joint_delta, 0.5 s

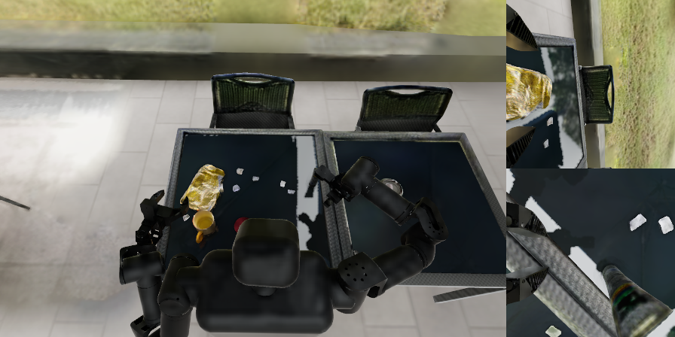R joints -74 -65 71 -114 -73 85 6, 418 -309 72, 16 5 -99, 73 -68 8, 41. L joints 25 11 48 -159 29 62 -34, 370 333 229, 92 -26 -30, -27 -96 2, 94. Camera -115 26 1223, 52 1 -86, 1 -100 0

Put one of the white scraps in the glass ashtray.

R367613671505613477647501
